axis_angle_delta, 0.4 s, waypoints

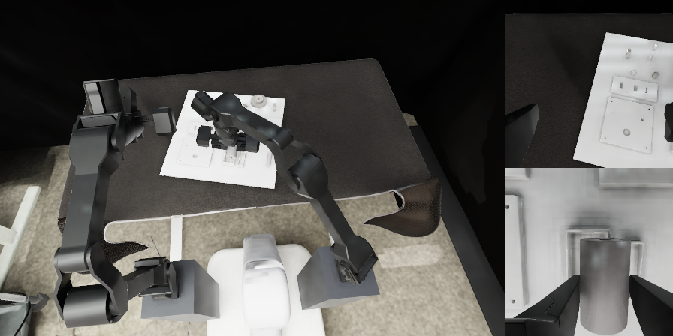R 390 50 72, 19 -3 -98, -23 -97 -1, 28. L 357 254 286, 75 1 -66, 1 -100 0, 86. Camera -116 7 841, 49 -2 -87, -9 -100 -2

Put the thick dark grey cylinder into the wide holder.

right position: 0.5 1.0 -0.8; rotation: -0.55 0.83 0.08 0.3; gripper: 1.8
left position: 0.0 0.0 0.0; rotation: -0.28 0.53 -0.80 0.1
